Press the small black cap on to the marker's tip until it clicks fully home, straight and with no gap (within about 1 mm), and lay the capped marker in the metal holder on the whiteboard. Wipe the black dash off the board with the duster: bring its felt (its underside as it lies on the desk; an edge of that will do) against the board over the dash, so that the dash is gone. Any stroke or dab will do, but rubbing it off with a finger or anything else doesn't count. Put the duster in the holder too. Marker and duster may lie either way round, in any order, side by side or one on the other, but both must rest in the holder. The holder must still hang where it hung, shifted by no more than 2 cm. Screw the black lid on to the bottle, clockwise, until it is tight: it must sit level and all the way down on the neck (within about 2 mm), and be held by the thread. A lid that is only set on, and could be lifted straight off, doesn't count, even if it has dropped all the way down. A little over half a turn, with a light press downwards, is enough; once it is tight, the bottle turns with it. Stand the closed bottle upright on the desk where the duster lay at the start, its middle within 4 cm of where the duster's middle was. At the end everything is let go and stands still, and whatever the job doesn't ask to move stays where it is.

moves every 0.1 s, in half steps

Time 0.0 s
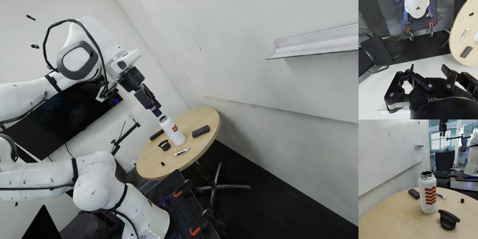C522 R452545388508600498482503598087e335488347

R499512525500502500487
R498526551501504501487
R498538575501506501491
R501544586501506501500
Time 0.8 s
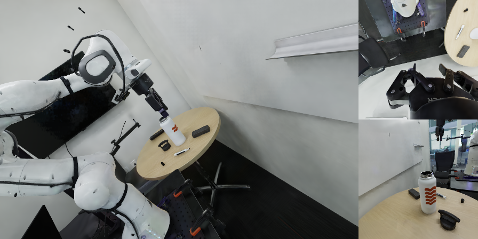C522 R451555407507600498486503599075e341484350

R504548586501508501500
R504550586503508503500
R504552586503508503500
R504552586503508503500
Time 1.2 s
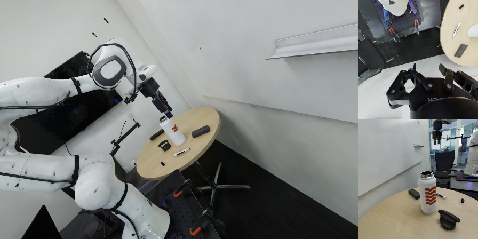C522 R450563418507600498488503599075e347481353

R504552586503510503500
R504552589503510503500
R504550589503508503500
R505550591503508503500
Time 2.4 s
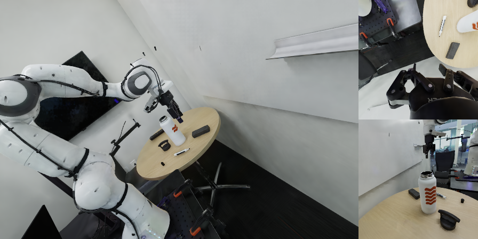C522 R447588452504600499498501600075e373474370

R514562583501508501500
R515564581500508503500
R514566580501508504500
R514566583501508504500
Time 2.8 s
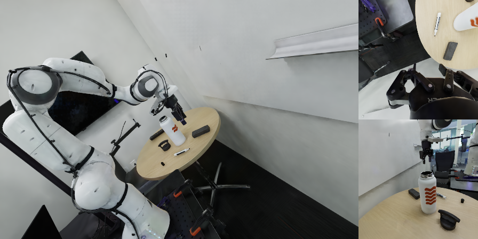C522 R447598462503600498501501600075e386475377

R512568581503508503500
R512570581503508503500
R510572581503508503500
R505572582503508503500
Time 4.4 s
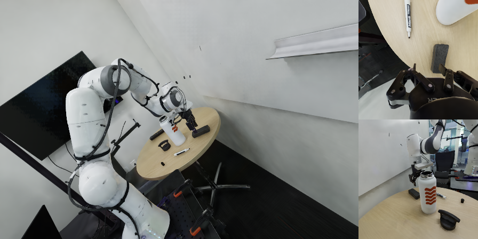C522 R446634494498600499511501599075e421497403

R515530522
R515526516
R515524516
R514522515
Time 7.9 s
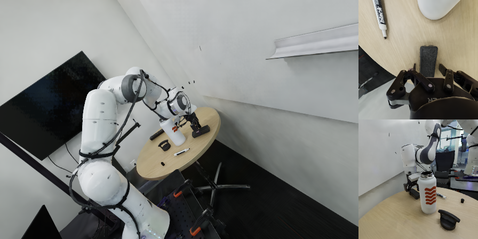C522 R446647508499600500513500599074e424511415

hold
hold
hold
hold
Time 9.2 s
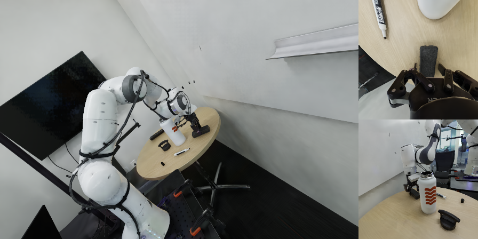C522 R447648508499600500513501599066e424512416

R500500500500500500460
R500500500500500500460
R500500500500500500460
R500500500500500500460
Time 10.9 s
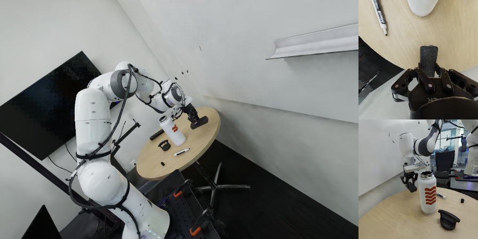C522 R454630509508600503524495597048e419502410

R553358437517538474490
R556366437522540471490
R556374440524538470490
R555378441525538471490
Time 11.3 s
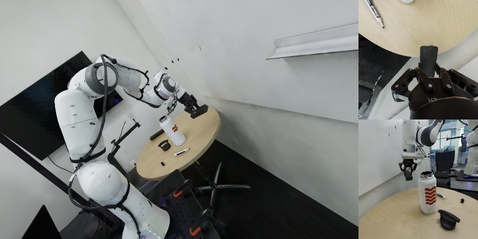C522 R465610504524597509542482589048e410491402

R552380444528538471490
R552382447531536474490
R550382445532536473490
R550384445534534474490
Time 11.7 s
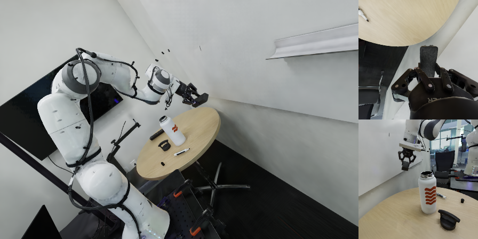C522 R476592498541590515555463575048e403483393

R549384447535532476490
R547386451538532479490
R547386451538530479490
R547386454539528480490
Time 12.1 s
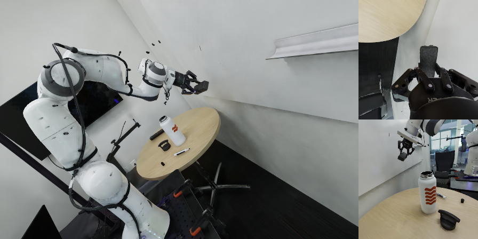C522 R487574493556581521561444556048e398479385

R547386454542528480490
R547384457543526482490
R550384457542524483490
R540398466534516487490
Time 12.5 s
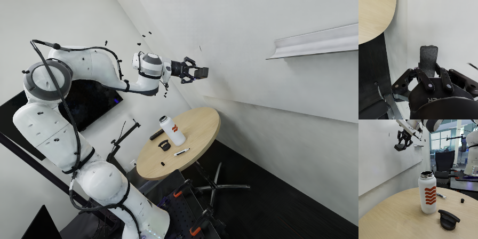C522 R498555487568569526561428534048e394476379

R529412476524510491490
R512446489516502496490
R500472497510498499490
R494492500506496500490
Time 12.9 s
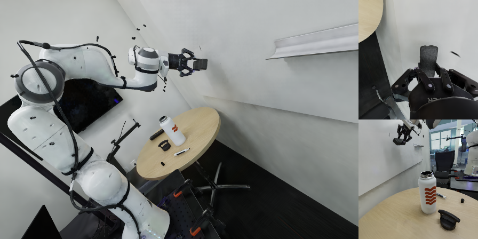C522 R501546485571565527559424526048e392475375

R493502501506496500490
R493502501504496502490
R493502501504496502490
R493504498
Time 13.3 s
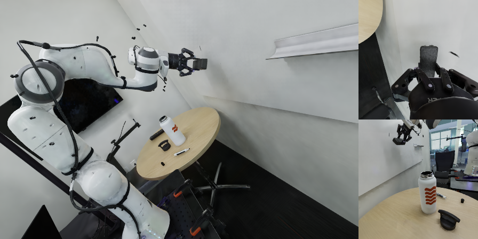C522 R501546486571564529559424525048e392475375

R493506498
R492504497
R493502498
R493498498
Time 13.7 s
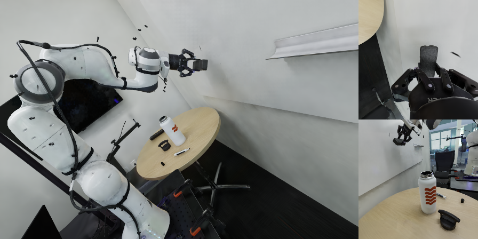C522 R501547486570565530560424525048e392475375

R496498498
R497498497
hold
hold
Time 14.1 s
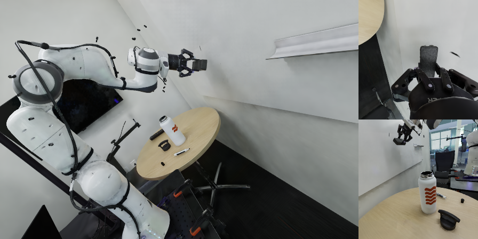C522 R500546485570565530559424525048e392475375

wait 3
R505482512
R509464522
R516438537
R522420548
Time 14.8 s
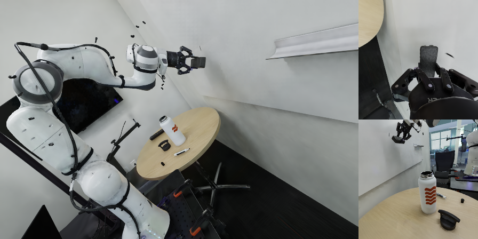C522 R500541488570565531560424524048e391475375

R529414555496498498490
R532418561
R536442557
R538466552
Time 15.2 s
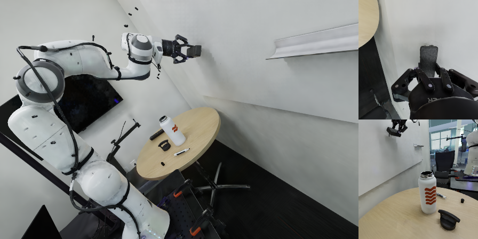C522 R503528493570564532559423524048e392475376

R539496543
R540516537
R531532528
R526536522
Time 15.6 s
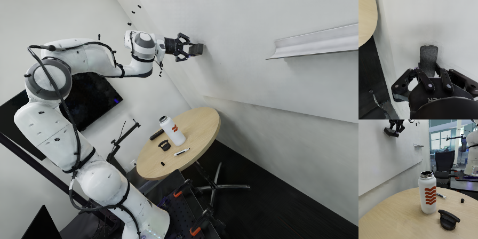C522 R506530496569565532560424525048e395477380

R521534516
R519524515
R518518513
R515516513
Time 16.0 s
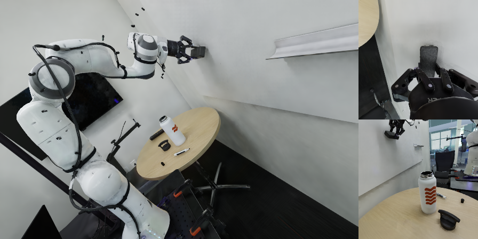C522 R506534497568566531561425527048e397477381

R515518513
R515522513
R515524513
R514520512
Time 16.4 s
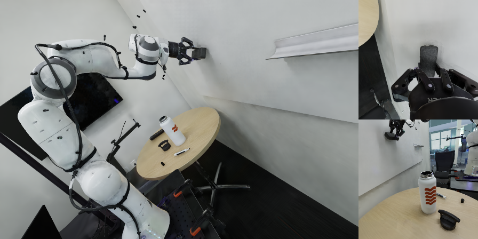C522 R507536497569566530560425527048e397478382

R512514510
R512510510
R511506509
R511506509
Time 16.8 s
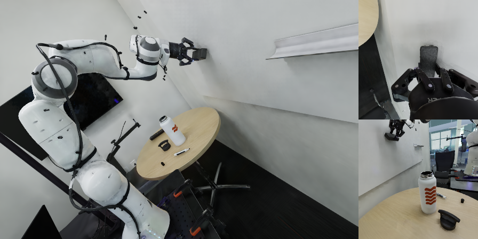C522 R507537497569566530560425527048e398478382

R511506509
R510506507
R510504507
R511504506
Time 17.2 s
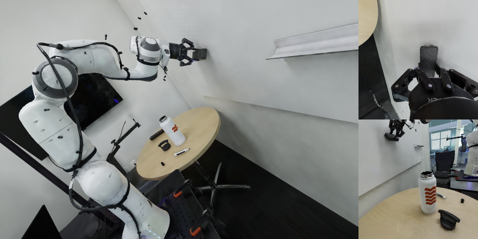C522 R507537498570565530559424526048e398478382

R511502506
R511502506
R511502506
R511502506
R511502506
R511502506
R511502506
R495504488
R480506472
R477502445
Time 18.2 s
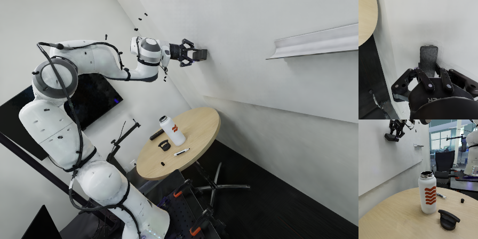C522 R507538497570565531559424526048e397478382

R476494418
R483480399497500503490
R486470388496500504490
R493468387495498507490
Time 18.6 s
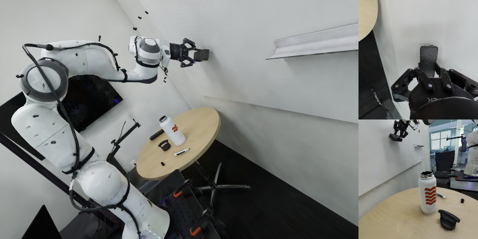C522 R508537486570565530561424525048e394476376

R496468389495498507490
R500472394495496507490
R501474398495496507490
R504476401494494508490
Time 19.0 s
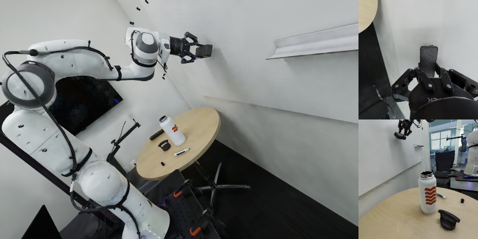C522 R513532472568568529563426525048e390474370

R504478404494494508490
R504478404495494510490
R504482404495494510490
R504484404495494510490
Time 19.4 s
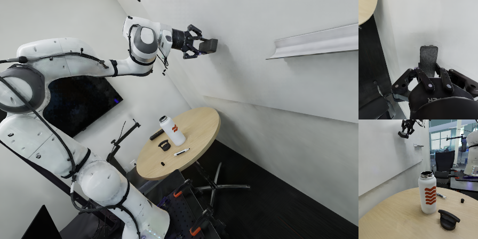C522 R519529458566570529565428525048e388473365

R502486405494496508490
R501488407493496510490
R499490408494494511490
R499492408492494512490
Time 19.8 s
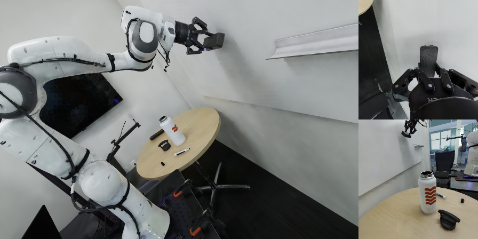C522 R525526445565571527566430526048e386473362

R499494408494494514490
R496496411494494514490
R499496414495492513490
R499496416495492513490
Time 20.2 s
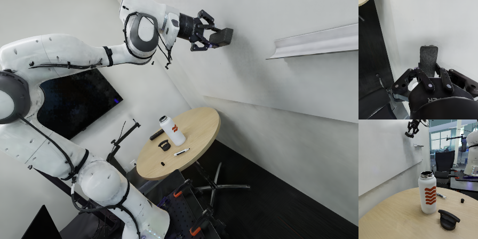C522 R530526430563573526568432527048e386473358

R500496418495492513490
R502496419495492513490
R504496422497492514490
R506498424497492514490
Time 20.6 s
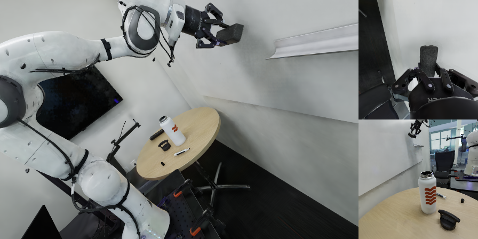C522 R534525416561576525571435527048e386473356

R506498424497492514490
R509502427497492514490
R511504427497490514490
R516508428497490514490
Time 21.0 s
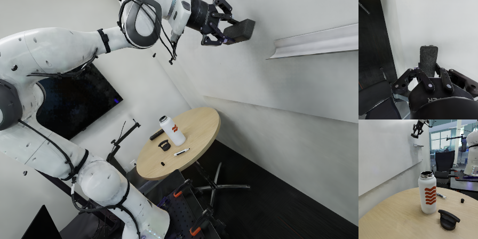C522 R538526403558578524573438528048e387474355

R520510430497492514490
R521512431497492514490
R521514434497492514490
R521516434498490513490
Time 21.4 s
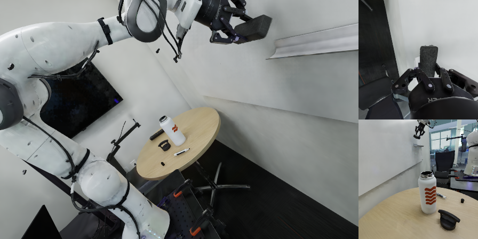C522 R543527389555580522575441528048e390474356

R524516434498490513490
R524518434498490513490
R524518434498490513490
R524518437498490513490
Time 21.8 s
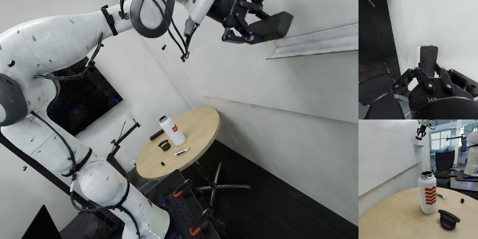C522 R548530376552583521577444529048e395474358

R525520439500490511490
R528520439500490511490
R528520442500490511490
R520514465501490510490
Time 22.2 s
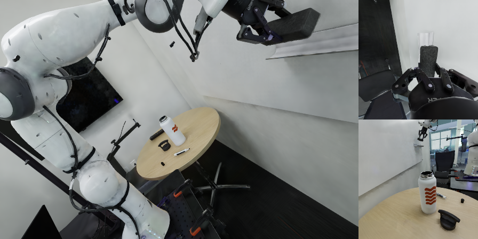C522 R553533363550584520579446530048e401476361

R519512474501490510490
R515512481502490509490
R515510481502488509490
R511510485504488507490
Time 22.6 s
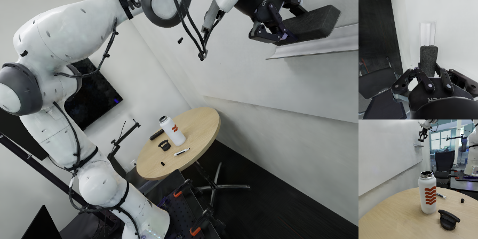C522 R557535356548586518580448531048e407477364

R507508490504490507490
R506506497505490506490
R503506503505490506490
R501504504507488507490
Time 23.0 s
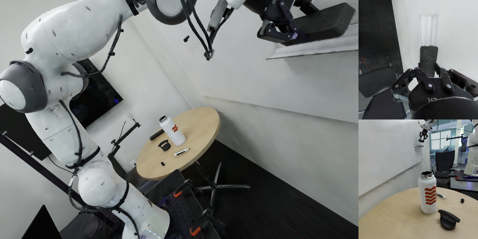C522 R559536353548586518580449531048e410479365

R501504504507488507490
R501504504505490506490
R501504504507490505490
R497502511507490505490
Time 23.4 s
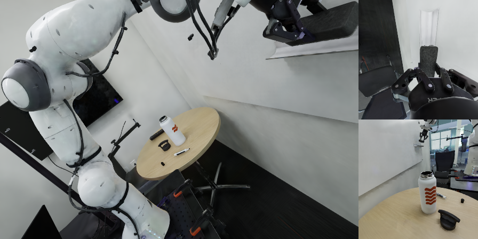C522 R560537350547586517581450531048e412480366

R494500517507488505490
R491498519507488505490
R491498522507488505490
R489498521507490505490
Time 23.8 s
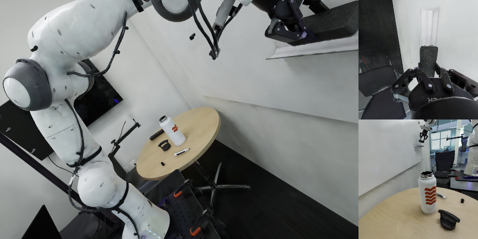C522 R561537350547586518580450532048e413480366

R489498521507490505490
R491500517507492505490
R492500512506494503490
R497500508
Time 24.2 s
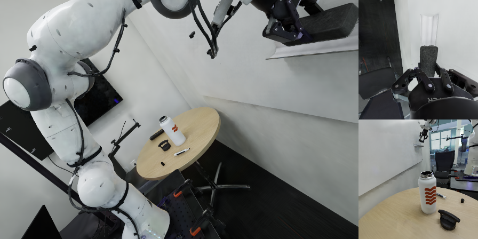C522 R559537352545587522580450533048e413480366

R500502506
R501502504
hold
hold
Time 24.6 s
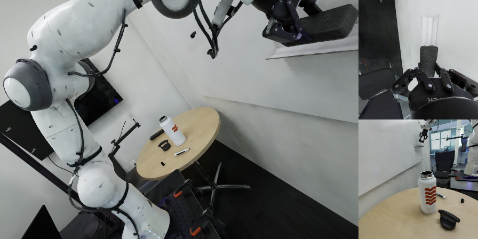C522 R559537352544587523580450533048e414480365

hold
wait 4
R515504484
R530508467
R544516448
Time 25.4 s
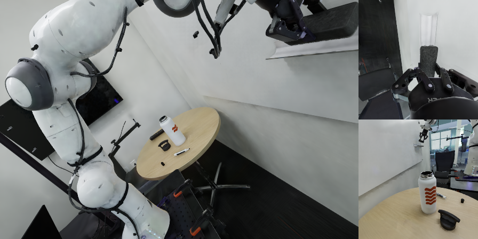C522 R561537350545586524580449532048e416481365

R553522440
R549522450
R545522461
R541520473
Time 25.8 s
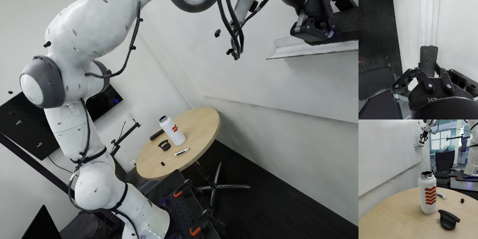C522 R567541342545586523580450532048e424486365

R536516477
R531512480
R523512487
R517512492
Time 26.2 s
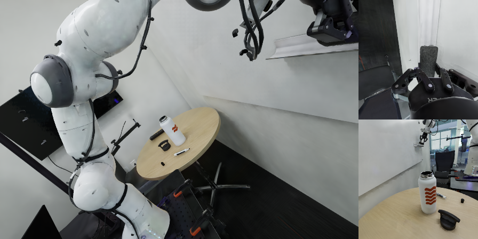C522 R571544340544587523580450532048e429489365

R513514499
R511514500
R510514499
R509510498
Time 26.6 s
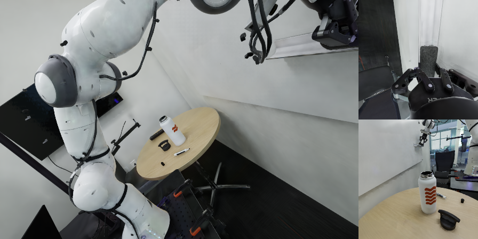C522 R572547340544587523581451533048e430490365

R507504496
R507498496
R506496497
R506494497
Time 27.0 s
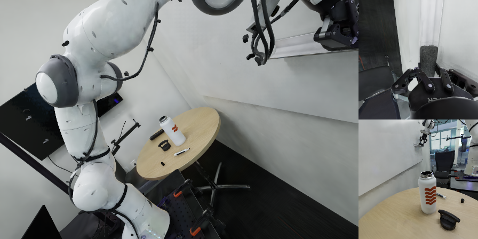C522 R573547340544587523581451533048e431491365

R504496496
R504498496
R503500497
hold
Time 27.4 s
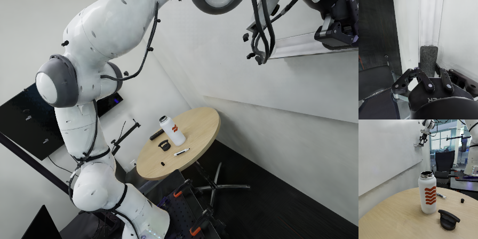C522 R573547340544587523580450533048e431491365

hold
hold
hold
hold
